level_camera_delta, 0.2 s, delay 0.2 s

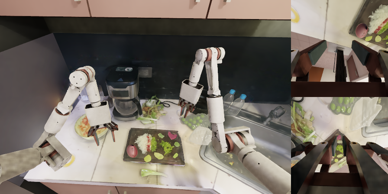R 206 491 455, 0 100 0, 72 0 -69, 15. L -177 517 310, 7 97 -25, 96 0 27, 63. Base. Camera 843, 0 64 77, 100 0 0

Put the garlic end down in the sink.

R518512500499502502494 L500500500500500500501 B500500501
